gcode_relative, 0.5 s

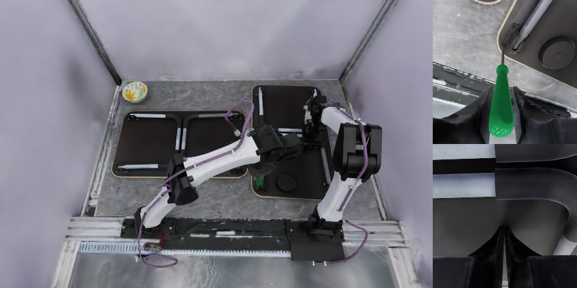R 338 -328 23, 8 1 -100, -7 -100 -1, 0. L 164 -94 170, 23 7 -97, 44 -90 4, 22. Camera -134 17 944, 47 4 -88, 2 -100 -3

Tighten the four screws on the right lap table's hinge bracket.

T1 G91 G1 X0.0 Y0.0 Z0.6
T2 G91 G1 X-0.3 Y-4.4 Z-1.8 A1.2 B-0.8 C-18.6 S0.0
